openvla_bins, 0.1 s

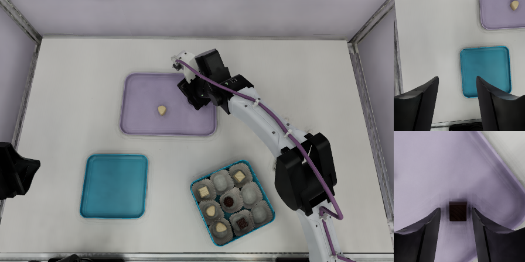R -7 -114 812, -49 -16 86, 66 -71 24, 42. L -343 60 489, 7 -50 86, 100 8 -3, 50. Camera 760, 0 -32 -95

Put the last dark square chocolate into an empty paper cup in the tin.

128 128 128 128 128 128 125 128 128 128 128 128 128 149
